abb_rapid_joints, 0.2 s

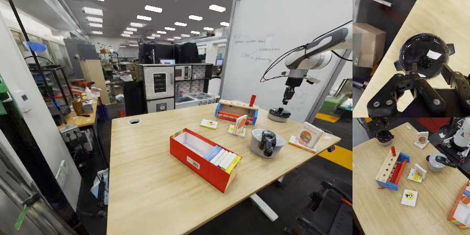R joints -27 30 -13 -88 7 117 -70, 550 -421 134, -1 0 -100, -45 89 0, 49. Camera 241 647 406, 77 -46 -45, -50 -86 2
MoveAbsJ [-26.8,29.7,-13.1,-87.9,7.5,117.0,-70.0], vmax, fine, tool0;
g_MoveTo 48.7;

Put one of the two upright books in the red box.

MoveAbsJ [-26.2,27.2,-13.4,-91.1,7.7,118.1,-67.9], vmax, fine, tool0;
g_MoveTo 48.3;
